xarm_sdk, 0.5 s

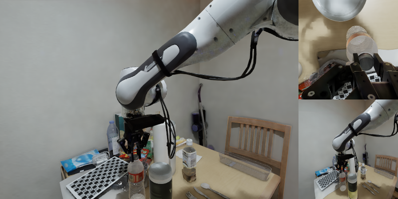R 649 208 229, -1 0 -100, 1 100 0, 30. Camera 175 471 539, 80 -58 -15, -59 -80 -4
arm.set_servo_cartesian([649.0, 207.9, 229.0, 179.8, -0.3, 179.7])
arm.set_gripper_position(285)

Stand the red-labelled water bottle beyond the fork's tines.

arm.set_servo_cartesian([663.3, 135.9, 229.6, 179.7, -0.2, 179.9])
arm.set_gripper_position(0)
